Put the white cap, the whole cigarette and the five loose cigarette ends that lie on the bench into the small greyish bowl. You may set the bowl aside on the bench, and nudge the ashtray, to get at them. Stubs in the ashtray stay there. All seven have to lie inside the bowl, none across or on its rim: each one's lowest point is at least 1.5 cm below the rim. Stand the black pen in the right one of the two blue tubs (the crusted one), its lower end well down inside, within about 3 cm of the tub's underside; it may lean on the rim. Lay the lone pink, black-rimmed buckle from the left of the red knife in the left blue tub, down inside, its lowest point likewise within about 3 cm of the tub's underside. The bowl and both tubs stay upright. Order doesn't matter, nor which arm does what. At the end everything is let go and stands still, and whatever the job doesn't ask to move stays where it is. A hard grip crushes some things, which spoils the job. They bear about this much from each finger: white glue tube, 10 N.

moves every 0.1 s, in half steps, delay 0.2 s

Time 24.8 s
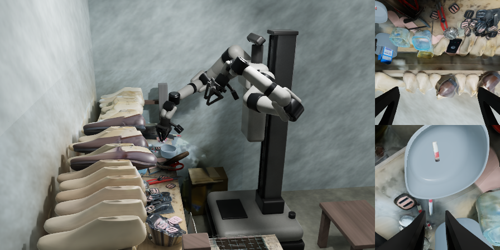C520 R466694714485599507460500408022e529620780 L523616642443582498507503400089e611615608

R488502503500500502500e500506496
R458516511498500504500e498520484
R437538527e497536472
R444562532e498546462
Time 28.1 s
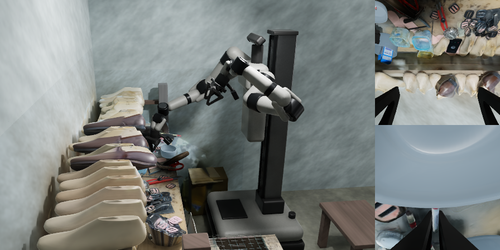C520 R450715723485599507460500408007e527630764 L523616642443582498507503400089e611615608

hold
R502488502
R504474500
R504450496498502496500
R506440501497504492500
R523426493495506489500
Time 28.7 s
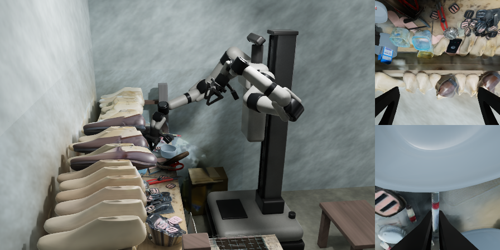C520 R451712723486599506459500409007e527630766 L523616642443582498507503400089e611615608

R546418483495508489500
R567428475495506489500
R581444475497506488500
R553476490499502490500e509478531
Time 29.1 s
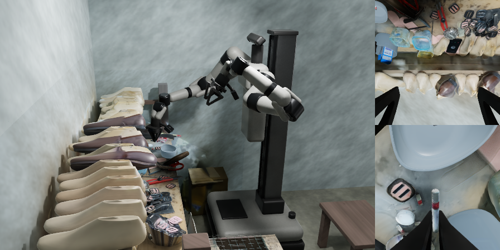C520 R455698720492600503454499411007e528627773 L523616642443582498507503400089e611615608

R524500501e500480514
R503504510
hold
R502498496
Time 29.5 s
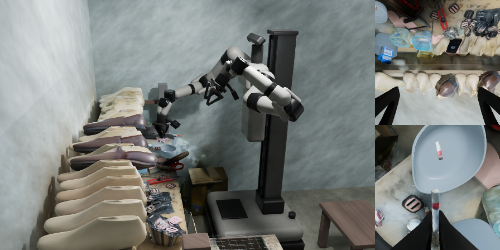C520 R465692717498600502453501412007e530625779 L523616642443582498507503400089e611615608

R502498496
hold
hold
hold
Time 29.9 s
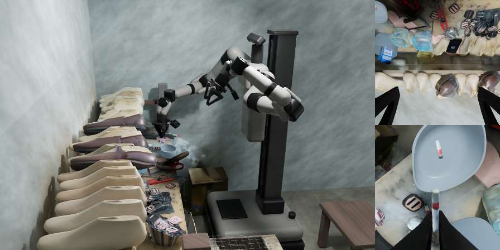C520 R465691717498600502452501412007e530624779 L523616642443582498507503400089e611615608

hold
R511504495
R521508490
R530510485
R521510488e498484504
R517516494e496480502
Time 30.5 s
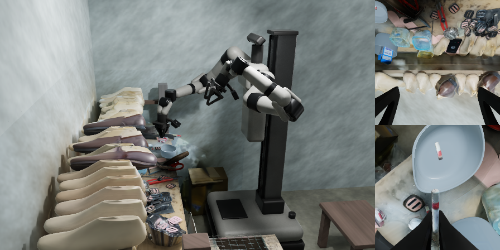C520 R466691717497600502451500413007e530624780 L523616642443582498507503400089e611615608

R510516497
R512520497
R519526494
R521528492
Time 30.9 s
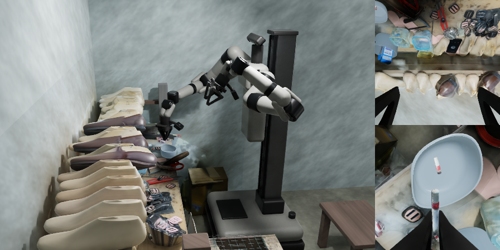C520 R470694714498600501452500412007e530623781 L523616642443582498507503400089e611615608

R519528490e500498496
R515528490e499498494
R508528497
R506528497
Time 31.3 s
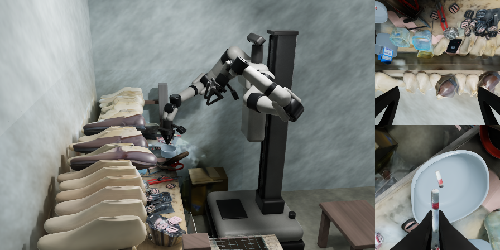C520 R474699713498600501452500412007e531624781 L523616642443582498507503400089e611615608

R505518494
R507524495
R504530496
R508530497
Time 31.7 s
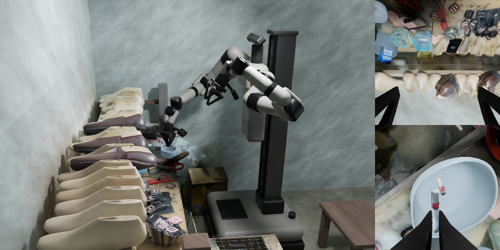C520 R475703713498600501452500413007e531625780 L523616642443582498507503400089e611615608

R509524495
R504520496
R504516496
R504514496
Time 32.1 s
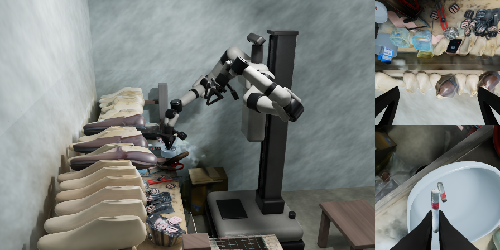C520 R475707713498600501451500413007e531626779 L523616642443582498507503400089e611615608

R504510496502498500508
R504506496500498500508
R504504496500498500505
R504504496
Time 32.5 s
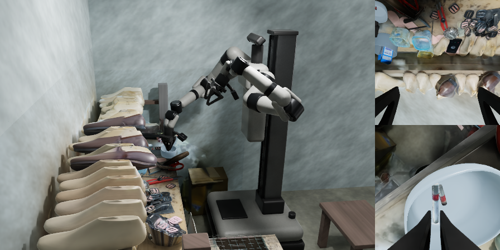C520 R475709713498600501451500413010e531627778 L523616642443582498507503400089e611615608

R504504496
R502504498
R502472498
R502442498
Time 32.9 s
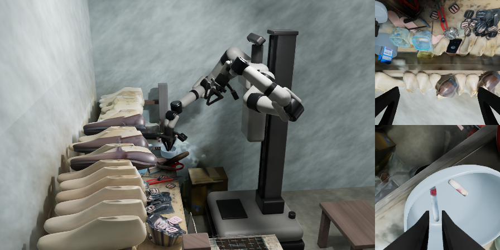C520 R475709713498600501451500413014e531627778 L523616642443582498507503400089e611615608

R485430508506484505515
R462440530511472509515
R451448545513466510508
R442450552513468510500
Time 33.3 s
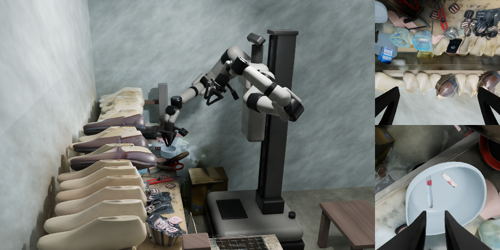C520 R474700711495600501460499408024e530623780 L523616642443582498507503400089e611615608

R452462537507484509500
R474480515501498506500e494478499
R494496503e498488500
R499500506
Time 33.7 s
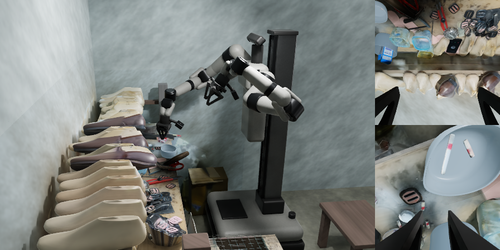C520 R467692718490599507477504403028e528616780 L523616642443582498507503400089e611615608

R495498506
R495496506
R496498504
R498498504
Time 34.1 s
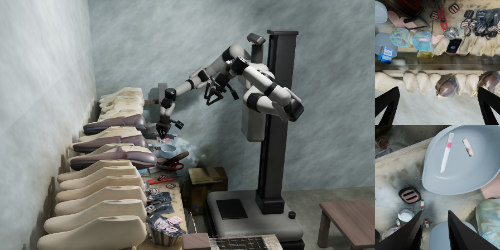C520 R466692718489599507477504403028e528615780 L523616642443582498507503400089e611615608

hold
hold
hold
hold
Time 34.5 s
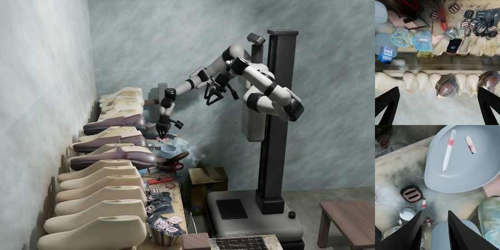C520 R466692719489599507476505403028e527615780 L523616642443582498507503400089e611615608

R490502499500498502500e497502494
R467506504501494506500e494510485
R444516514503490510500e491520475
R434522517501488512500e490526467
R447540524503484506500e490532463
